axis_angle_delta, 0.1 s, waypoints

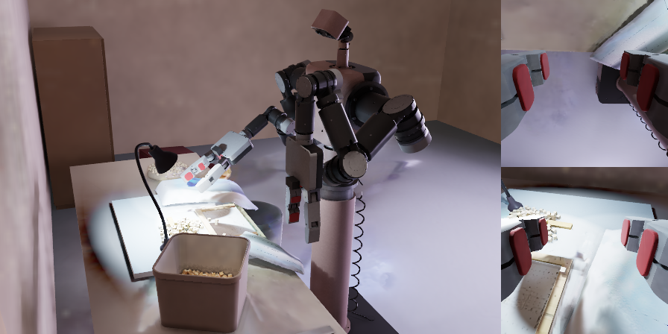R 515 -160 103, 83 20 -52, 21 -98 -4, 106. L 336 417 153, -2 -3 -100, 0 -100 3, 106. Camera 945 1681 851, -32 -88 -34, -94 34 0

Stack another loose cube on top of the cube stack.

right position: 0.1 -0.1 0.1; rotation: 0.01 -0.84 -0.54 0.3
left rotation: -0.96 -0.02 0.29 0.1; gripper: 10.6
